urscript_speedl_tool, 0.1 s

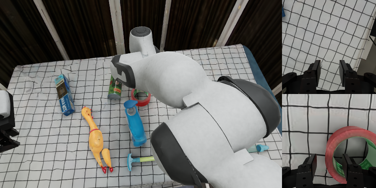R 0 771 508, 0 100 0, 9 0 -100, 38. L -381 539 160, 0 100 0, 39 0 -92, 28. Camera 851, 0 87 50, 100 0 0

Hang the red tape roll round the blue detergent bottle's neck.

speedl(in_tool([-0.010, 0.008, 0.038, 0.00, 0.00, 0.00]), a=5) # right
rq_move(141) # right
speedl(in_tool([0.000, 0.000, 0.000, 0.00, 0.00, 0.00]), a=5) # left
rq_move(171) # left
